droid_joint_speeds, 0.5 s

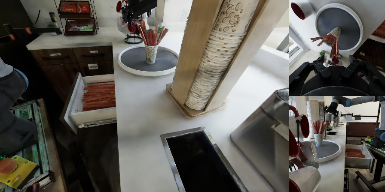R joints -207 -81 92 -118 -48 82, 669 -1 290, 49 50 -71, -87 33 -38, 85. Camera 271 -527 403, 47 56 -68, 78 -63 2

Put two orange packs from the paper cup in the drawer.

[0.15, 0.24, 0.03, -0.39, -0.05, 0.19, 0.00]
